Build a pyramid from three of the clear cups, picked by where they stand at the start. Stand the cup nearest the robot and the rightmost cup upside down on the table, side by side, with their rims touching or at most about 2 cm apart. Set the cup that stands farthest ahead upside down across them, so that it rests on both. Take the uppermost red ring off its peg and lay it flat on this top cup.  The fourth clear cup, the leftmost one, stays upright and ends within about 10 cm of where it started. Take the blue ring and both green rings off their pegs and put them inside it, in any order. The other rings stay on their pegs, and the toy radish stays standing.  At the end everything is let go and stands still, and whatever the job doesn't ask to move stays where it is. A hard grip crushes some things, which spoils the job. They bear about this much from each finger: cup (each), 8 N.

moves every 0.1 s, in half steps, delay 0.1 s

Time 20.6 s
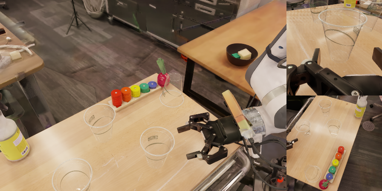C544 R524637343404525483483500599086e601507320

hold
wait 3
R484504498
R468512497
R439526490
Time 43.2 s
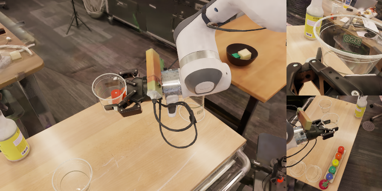C544 R473614372402519496489465593077e590512321

R593430513595468523500
R593432515597468526500
R593432517598470530500
R592430519597472532500
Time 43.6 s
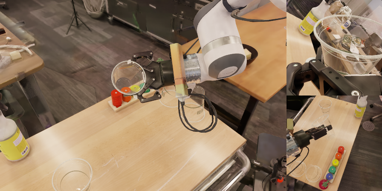C544 R485605377402512485481424562077e597509323

R592432521596476536500
R592436521598478538500
R592440521597480542500
R589446522597480544500
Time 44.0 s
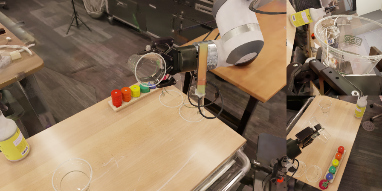C544 R496598381403504477490403522077e601508325

R585452525596482546500
R579458530596484548500
R573470533595486550500
R568480534595488552500
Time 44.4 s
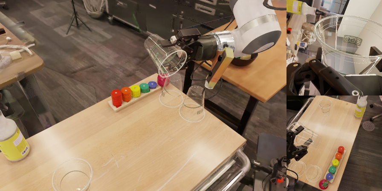C544 R510590385405495468514404475077e604509329

R562492532594490554500
R558502534594490556500
R554512533593492560500e454560570
R550522532593494562500
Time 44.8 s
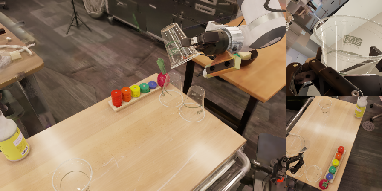C544 R522587390410485458541438433078e602514338

R545540529590496565500
R539554525588496565500
R532580522572496555500
R524602520556496543500
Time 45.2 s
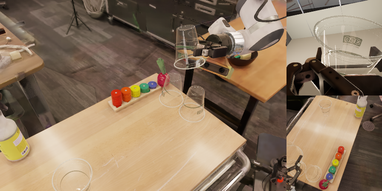C544 R528593393415479452552479417078e597523347

R513606513535496528500
R504604509521496517500
R499576506514496511500
R497550505510496508500
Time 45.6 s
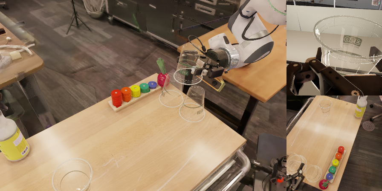C544 R531609394418476448554498416078e592535357

R496522507510496508500
R496504507509498506500
R496494507509498506500
R496492507507500506500
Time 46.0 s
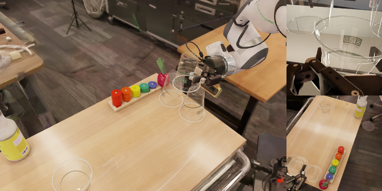C544 R531615394419476447555500416078e590541359

R497492505507500506500
R497494505507500506500
R497494505507500506500
R497494503505500505500
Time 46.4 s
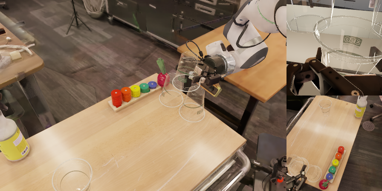C544 R531615394419476446555501416078e590541360

R500496502
hold
hold
hold
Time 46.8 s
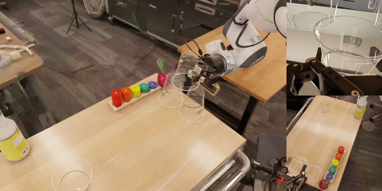C544 R531614395420476446555504417078e590541360

hold
hold
hold
R498498502500500500508
R498498502500500500508
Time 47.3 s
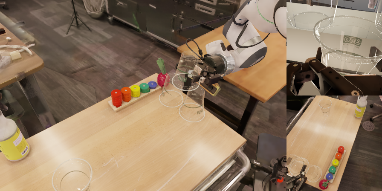C544 R531614395420475446555504417078e590542360

R498498502500500500507
hold
hold
hold
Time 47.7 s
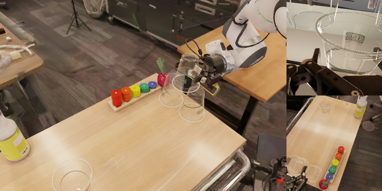C544 R531614395420475446555504417086e591541360

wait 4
R500476500
R500454500
R498404502507500487500
R495360503514502476500
R487346505527502451500
R477352503542504430500
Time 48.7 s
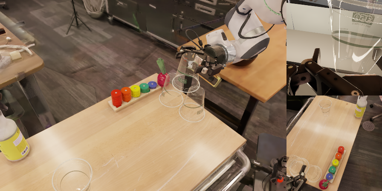C544 R530603397420480444556505418086e592534355

R462396506552506415500
R451438509557508412500
R441502517557510412500
R434554528557508412500
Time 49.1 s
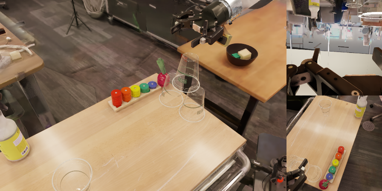C544 R523587401423535447558505419086e598514335

R429604541557508410480
R426632555557506408480
R429648562559506409482
R431658571562504407491
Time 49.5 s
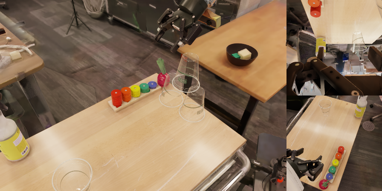C544 R513600404443573461558502419070e594512326

R441658573561504409500
R446652574561504411500
R460624569553504430500
R469596563543504446500
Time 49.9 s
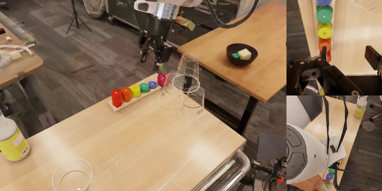C544 R503623409482597484559498419065e576522323

R486552554530504468500
R497516549520504484500
R503492540514504493500
R505480532511504498500
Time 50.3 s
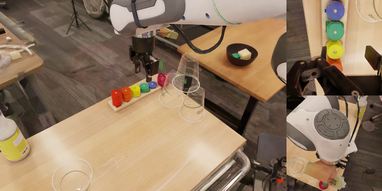C544 R500635413499600496559497419065e565534321

R505480524509504498500
R504484519507504497500
R501488513506502499500
R501494506
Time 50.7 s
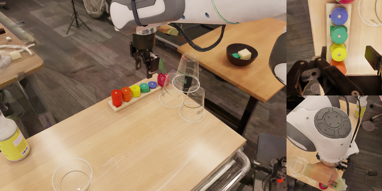C544 R501632416500600499558499418065e565534321

hold
hold
hold
R501500496
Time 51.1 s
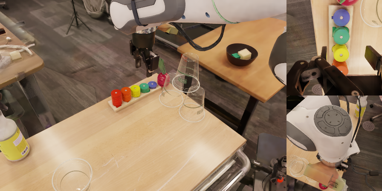C544 R500632417500600500557500418065e565534321

R503502497
R503502497
R505502497
R503502497
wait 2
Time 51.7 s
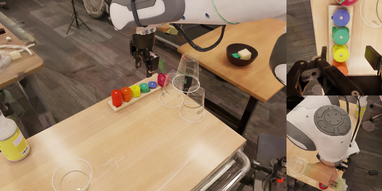C544 R501632417500600501557500418065e565534321

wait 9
R500520500
R502540502
R501570504
R499596506
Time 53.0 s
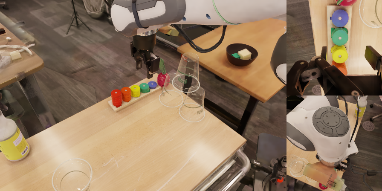C544 R501634416500600500557500418065e565534321

R496600507
R493594511
R493572513
R491554514
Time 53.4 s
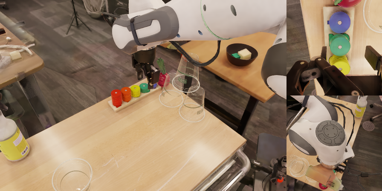C544 R502646415501600501556500417065e562538321

R491532514
R489520514
R489514514
R489512512
